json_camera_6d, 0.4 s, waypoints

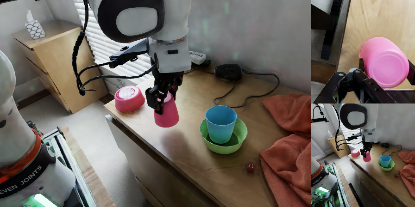R 28 3 559, 2 71 70, 59 -57 57, 63. Camera 450, -16 -77 -62
{"arm": {"position": [0.028, 0.003, 0.559], "rotation": [-0.808, -0.405, 0.428, 0.589, -0.574, 0.569], "gripper": 0.063}}

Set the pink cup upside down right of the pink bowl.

{"arm": {"position": [0.032, 0.029, 0.556], "rotation": [-0.814, -0.399, 0.423, 0.581, -0.581, 0.570], "gripper": 0.024}}
